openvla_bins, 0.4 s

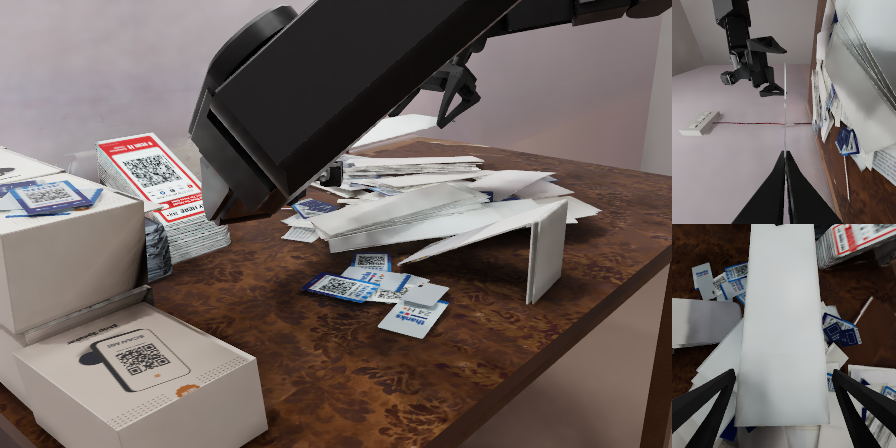R 126 -168 1044, -46 88 -11, -65 -25 72, 99. L -34 -103 908, 53 -32 78, 2 93 36, 1. Camera 358, -1 -94 -33

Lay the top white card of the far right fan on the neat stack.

162 101 169 128 171 145 255 104 128 111 128 105 120 0
